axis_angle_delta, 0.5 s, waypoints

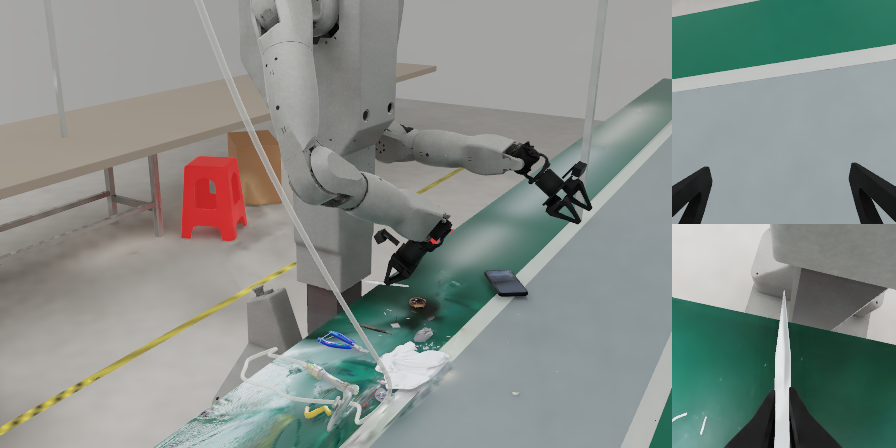R 202 -38 55, -56 -14 -82, -25 97 1, 9. L 600 287 229, 80 6 -60, -3 -99 -15, 89. Base. Camera 1112 -1623 879, -53 78 -34, 83 56 0

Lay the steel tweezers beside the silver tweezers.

right position: 0.9 -3.4 0.1; rotation: 0.03 0.02 -1.00 33.4; gripper: 0.0
left position: 0.0 0.0 0.0
base: 0.0 0.0 0.0
